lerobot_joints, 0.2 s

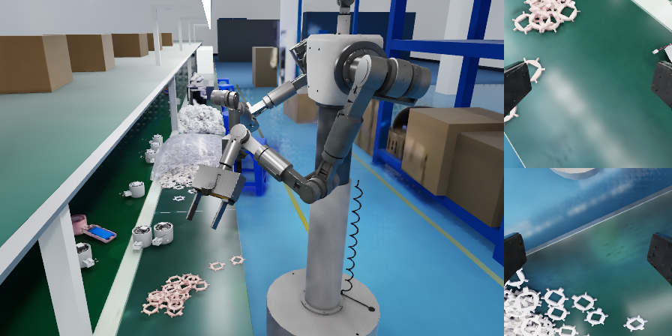R joints 148 -89 -135 -86 46 123 -96, 381 -124 101, 1 0 -100, 44 90 1, 94. L joints -101 -108 137 -94 48 112 -77, 522 281 105, 43 48 -76, 74 -67 0, 94. Torso joints 286. Base. Camera 511 1339 663, -13 -93 -34, -99 14 0
{"right_j1.pos": 147.8, "right_j2.pos": -89.1, "right_j3.pos": -135.3, "right_j4.pos": -86.2, "right_j5.pos": 46.3, "right_j6.pos": 123.1, "right_j7.pos": -96.0, "right_grip.pos": 100, "left_j1.pos": -101.5, "left_j2.pos": -108.1, "left_j3.pos": 137.0, "left_j4.pos": -93.9, "left_j5.pos": 47.7, "left_j6.pos": 112.2, "left_j7.pos": -77.2, "left_grip.pos": 100, "t1.pos": 286.0, "forward.pos": 0.0, "left.pos": 0.0, "turn_left.pos": 0.0}

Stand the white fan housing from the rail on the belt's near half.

{"right_j1.pos": 147.8, "right_j2.pos": -89.1, "right_j3.pos": -135.3, "right_j4.pos": -86.2, "right_j5.pos": 46.3, "right_j6.pos": 123.1, "right_j7.pos": -96.0, "right_grip.pos": 100, "left_j1.pos": -101.5, "left_j2.pos": -108.1, "left_j3.pos": 137.0, "left_j4.pos": -93.9, "left_j5.pos": 47.7, "left_j6.pos": 112.2, "left_j7.pos": -77.2, "left_grip.pos": 100, "t1.pos": 286.0, "forward.pos": 8.9, "left.pos": -4.4, "turn_left.pos": 0.0}
